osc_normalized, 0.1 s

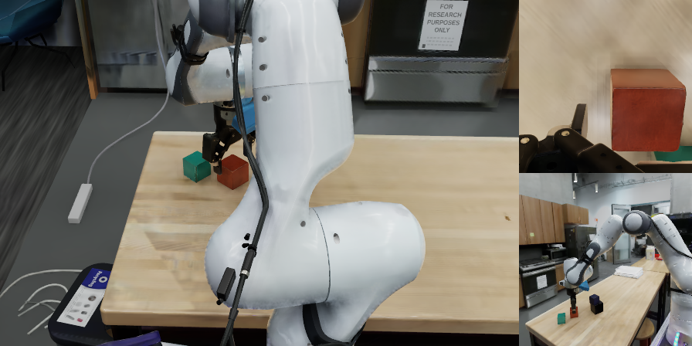R 575 207 44, -1 -1 -100, -81 59 0, 88. Camera -549 -15 844, 80 12 -58, 15 -99 0

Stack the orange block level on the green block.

[0.000, -0.003, -0.017, 0.000, 0.000, 0.000, -1.00]
